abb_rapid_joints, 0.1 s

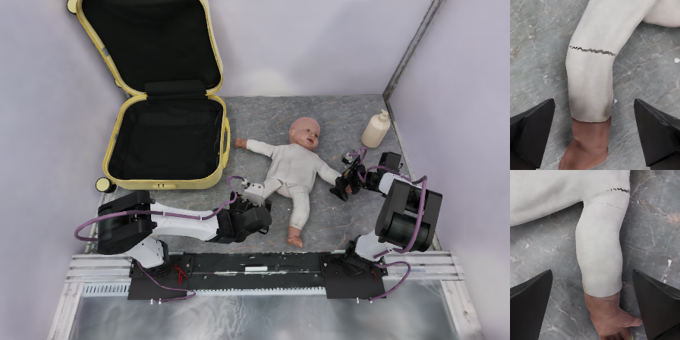R joints -23 85 35 -16 -52 -60, 291 -302 39, 53 63 -56, 76 -65 -1, 87. L joints -75 89 40 -5 -43 -44, 178 9 51, 77 -26 -59, -30 -95 3, 82. Camera -181 -8 937, 50 1 -86, 0 -100 -1
T_ROB_R: MoveAbsJ [-23.5,85.0,35.1,-16.1,-52.3,-60.0], vmax, fine, tool0;
T_ROB_R: g_MoveTo 86.9;
T_ROB_L: MoveAbsJ [-75.5,88.6,40.4,-4.6,-43.0,-44.0], vmax, fine, tool0;
T_ROB_L: g_MoveTo 81.6;

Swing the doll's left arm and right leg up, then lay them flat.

T_ROB_R: MoveAbsJ [-25.5,86.1,33.9,-10.7,-56.8,-60.3], vmax, fine, tool0;
T_ROB_R: g_MoveTo 87.4;
T_ROB_L: MoveAbsJ [-75.2,89.2,39.0,-2.3,-41.2,-42.9], vmax, fine, tool0;
T_ROB_L: g_MoveTo 81.8;
